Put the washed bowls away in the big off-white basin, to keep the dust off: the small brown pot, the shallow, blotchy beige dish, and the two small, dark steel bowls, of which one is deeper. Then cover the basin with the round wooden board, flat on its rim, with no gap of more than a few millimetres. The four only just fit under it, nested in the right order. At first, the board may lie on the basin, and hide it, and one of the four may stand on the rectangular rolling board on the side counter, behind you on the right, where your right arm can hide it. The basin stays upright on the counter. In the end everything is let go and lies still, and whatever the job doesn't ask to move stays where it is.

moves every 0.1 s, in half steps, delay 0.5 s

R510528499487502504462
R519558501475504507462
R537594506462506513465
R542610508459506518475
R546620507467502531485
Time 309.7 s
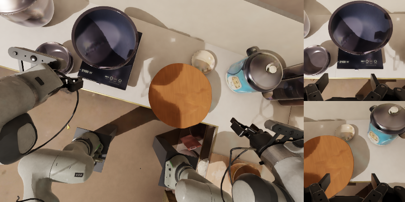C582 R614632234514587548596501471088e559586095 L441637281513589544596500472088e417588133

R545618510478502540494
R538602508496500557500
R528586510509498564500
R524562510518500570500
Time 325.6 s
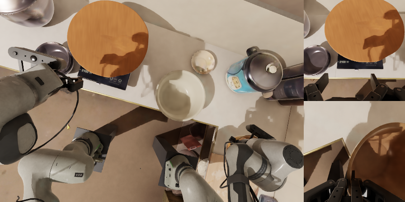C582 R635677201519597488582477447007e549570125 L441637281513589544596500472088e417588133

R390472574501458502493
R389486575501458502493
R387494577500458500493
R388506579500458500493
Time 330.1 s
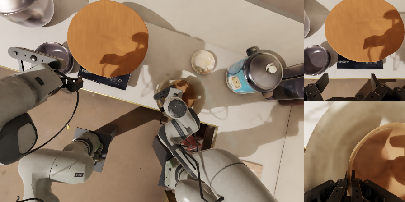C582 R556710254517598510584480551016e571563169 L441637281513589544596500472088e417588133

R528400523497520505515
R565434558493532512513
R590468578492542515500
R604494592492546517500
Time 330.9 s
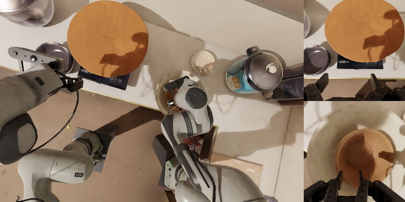C582 R565689262513599505593486534037e569562158 L441637281513589544596500472088e417588133

R594498593500544515500
R592496592503544516500
R593498589503544516500
R575502572503534512500
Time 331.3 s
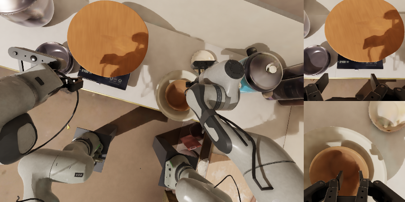C582 R590687283501600501600499495037e581566177 L441637281513589544596500472088e417588133

R554502557503524510500
R521500527501512504500
R507500508
R498502499
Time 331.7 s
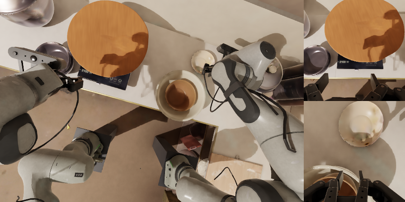C582 R611686302491599504592510462037e591573190 L441637281513589544596500472088e417588133

hold
R503502497
hold
hold
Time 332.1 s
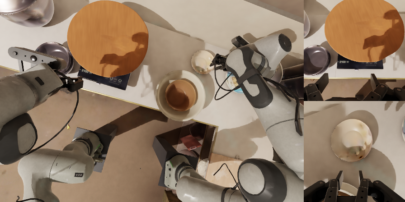C582 R618686309488599507587514453037e596578197 L441637281513589544596500472088e417588133

hold
hold
R500524494504516505500
R502546485505532511500
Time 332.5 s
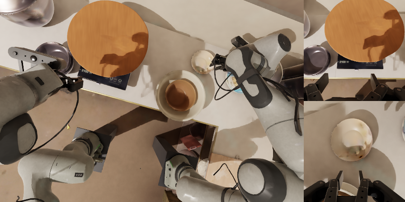C582 R618686309488599506587514452037e596578197 L441637281513589544596500472088e417588133

R498580473513550515500
R490592472515564514500
R506592479519566513500
R532582495520564511500
R552550514519552509500
R548530521514540506500
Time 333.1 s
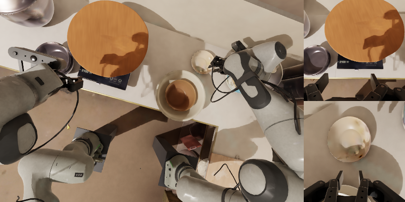C582 R618695307483598513572521434037e597578196 L441637281513589544596500472088e417588133

R521504521507520504500
R505500509
hold
hold
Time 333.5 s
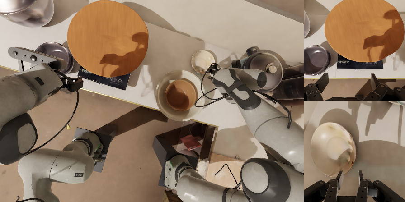C582 R624712304487594533534535413037e599579197 L441637281513589544596500472088e417588133

hold
hold
R501522504
R502544506
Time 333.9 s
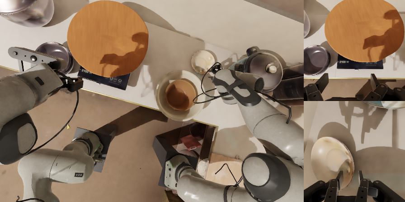C582 R627713306489592537526539412037e601581199 L441637281513589544596500472088e417588133

R500552513
R497540518
R496514514
R500504506
R501498502502500499462
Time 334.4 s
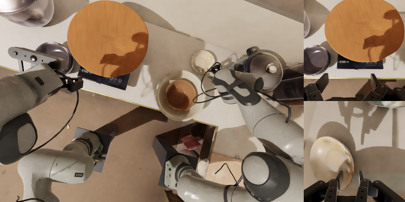C582 R627715306489592537525538411037e602582200 L441637281513589544596500472088e417588133

R500500500502500499462
R500500500500500500465
R499500498500500500475
R500500500500500500485
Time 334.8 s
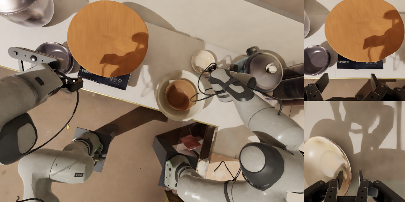C582 R626722309489592537525539411037e604587204 L441637281513589544596500472088e417588133

R500500500500500500494
R500500500500500500495
R500470500500500500495 L476516509492494502460
R500440500 L453534518485488505460
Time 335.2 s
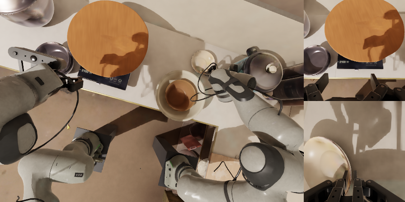C582 R626722309489592537525539411010e604587204 L441637281513589544596500472088e417588133

R476400503496490499495 L418554535474482505460
R454388507491478497495 L406562540473480506464
R436386502488472495495 L392572544472476504474
R436388494488470495495 L397572545474476504482
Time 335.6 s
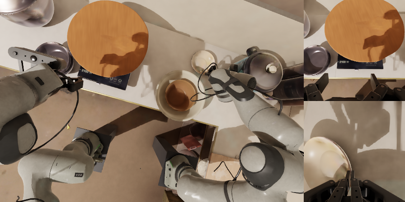C582 R626722309489592537526539411005e603586203 L440638281512589544596500473087e417587135

R448392459488468493495 L396572543478476502491
R459390439488468493495 L397572545480476502500
R470410405489468493495 L396572543482476501500
R473428389489468491495 L397574545484476501500
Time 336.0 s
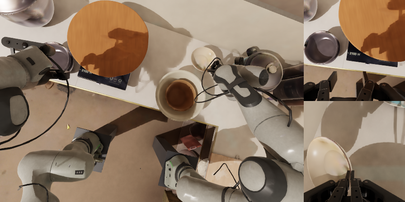C582 R618699310486594532539535415005e595576194 L420652288503597525599499489049e423573153

R470460376491468490495 L397572547487476500500
R461474376491468490495 L397572545489476497500
R448496380493468490495 L398570545493478498500
R441504386493468490495 L403572545495478497500
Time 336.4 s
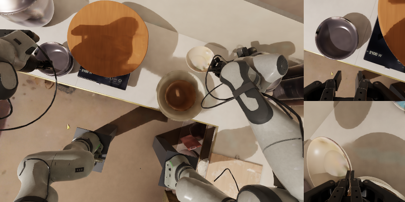C582 R607677299483597520561526425005e586568180 L398668296500600510600500508040e424563180

R447512411495476491495 L431566535498482499500
R460510437498482492495 L450558523498488499500
R484506473499492496495 L483526513
R496500493 L495504504
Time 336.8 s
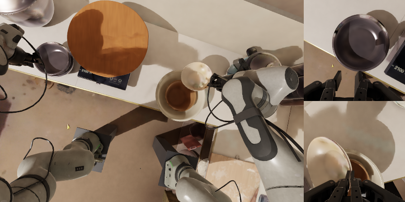C582 R599671273487599509579516441005e577562161 L376684305499600501596500526040e421563206

R506496505 L501492502
R503498503
hold
hold
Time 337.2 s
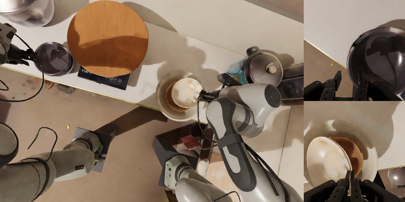C582 R590674259490599505587511452005e571561149 L366695309500600499593500536040e419567222

R502526501 L495516504
R502556499501500502495 L490532507
R502588501 L490538509
R501596502 L495532506
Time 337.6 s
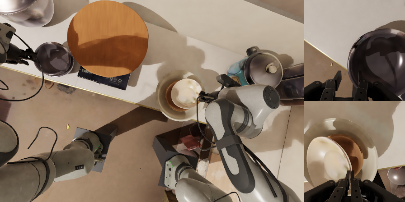C582 R590674259490599505587511452005e571561149 L366695310500600499593500536040e418568224

R499592502 L501524504
R499586502 L500526500
R499564502 L501518502
R499546502 L501506502
R497532503 L499496502502500499460
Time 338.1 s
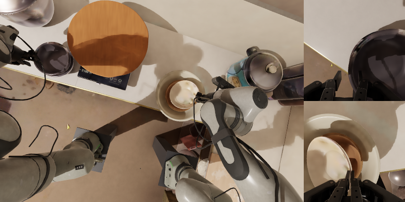C582 R591689259490599504587511452005e574561157 L364702311500600499593500536040e418570228

R496532501 L500498500502500499460
R498520501 L500500500502500499463
R498506501 L502500501500500500472
L500498500500500500481
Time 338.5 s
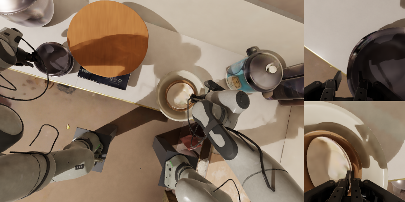C582 R591703259490599505587511452005e578563167 L364706311500600499593500536040e417571230

L500498500500500500487
L498498501500498500487
L500498500500500500487
hold
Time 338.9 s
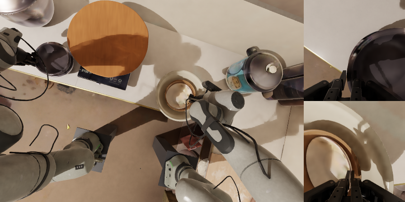C582 R591708259490599505587511452005e580564171 L364706311500600500593500535014e417571230

hold
hold
hold
R500498500502500499514
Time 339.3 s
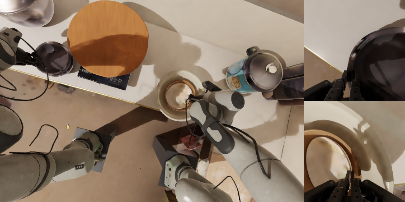C582 R591708259490599505587512452005e580563171 L364705311500600500593500536013e417571230

R500498500502500499508
R502498499500500500507
R503502497
R500480500
R500458500
R478458511496500493540
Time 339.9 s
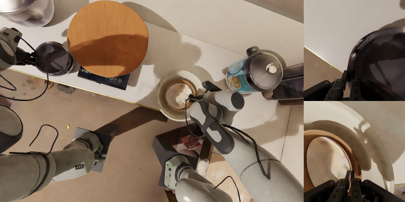C582 R590707259490599506587512452010e579563170 L364705311500600500593500536013e417571230

R458476521492500488540
R444512531492500486540
R451524531492500486535
R478548519495500491525
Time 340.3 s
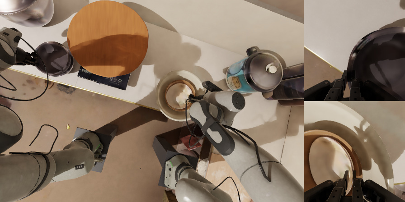C582 R590703259489599506587512452012e578563169 L364705311500600500593500536013e417571230

R493564511499500496516
R509570502502500499507
R507564502
R499540504
